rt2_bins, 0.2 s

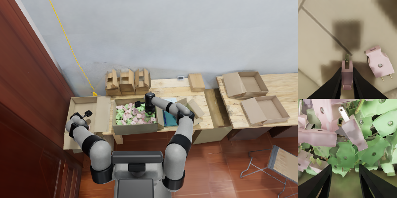R 470 -62 67, -17 -1 -98, 99 0 -17, 41. L 425 469 -51, 15 8 -98, -66 -74 -16, 16. Camera -163 -34 1239, 54 -2 -84, -2 -100 1

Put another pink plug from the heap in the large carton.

0 128 129 123 128 128 128 140 128 128 128 128 128 128 168
